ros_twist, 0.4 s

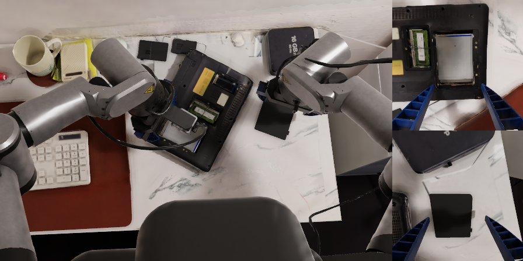R 385 -237 40, 0 0 -100, -38 -92 0, 96. L 361 57 70, -13 -19 -97, -86 50 2, 79. Camera 117 -7 1188, 19 -1 -98, -5 -100 0

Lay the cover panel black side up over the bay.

right_twist: {linear: {x: -0.014, y: 0.025, z: -0.056}, angular: {x: 0.00, y: 0.00, z: 0.00}}
right_gripper: {position: 0.095}
left_twist: {linear: {x: 0.003, y: -0.003, z: 0.092}, angular: {x: 0.00, y: 0.00, z: 0.00}}
left_gripper: {position: 0.080}
